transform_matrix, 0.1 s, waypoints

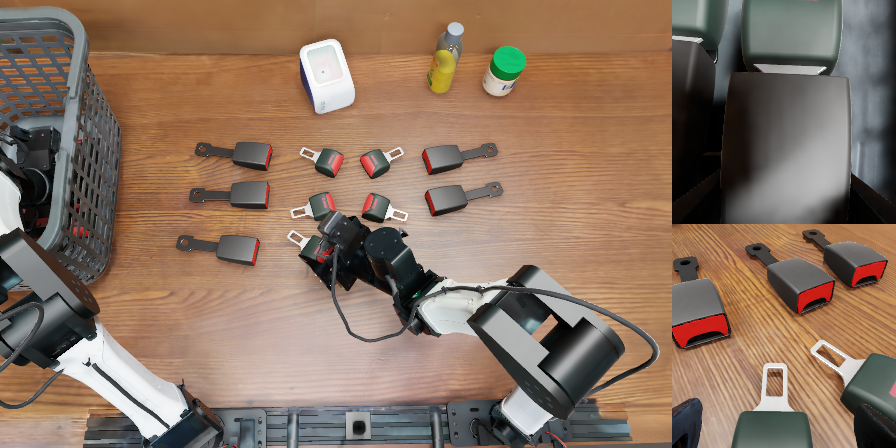R 310 56 64, 54 72 -44, 80 -59 2, 72. L 435 509 73, 45 -4 -89, 7 -99 8, 49. Camera 35 46 888, 35 -3 -94, -4 -100 1
right matrix: 0.252 0.805 0.537 0.310 0.364 -0.593 0.718 0.056 0.897 0.015 -0.443 0.064; gripper: 0.072
left matrix: 0.889 0.070 0.452 0.435 0.097 -0.995 -0.037 0.509 0.447 0.077 -0.891 0.073; gripper: 0.049

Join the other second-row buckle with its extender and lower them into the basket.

right matrix: 0.243 0.806 0.540 0.311 0.363 -0.592 0.720 0.057 0.899 0.021 -0.437 0.064; gripper: 0.073
left matrix: 0.909 0.090 0.407 0.423 0.100 -0.995 -0.004 0.512 0.405 0.044 -0.913 0.054; gripper: 0.030
